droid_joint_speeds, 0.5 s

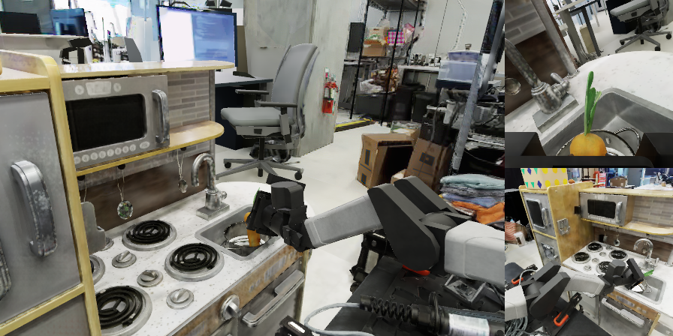R joints -15 192 152 27 13 24, 701 -208 94, 86 -46 -22, -51 -79 -34, 32. Camera 196 399 550, 61 -71 -35, -75 -66 4

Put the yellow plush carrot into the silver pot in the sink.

[0.00, 0.00, 0.00, 0.01, -0.01, 0.00, 0.21]
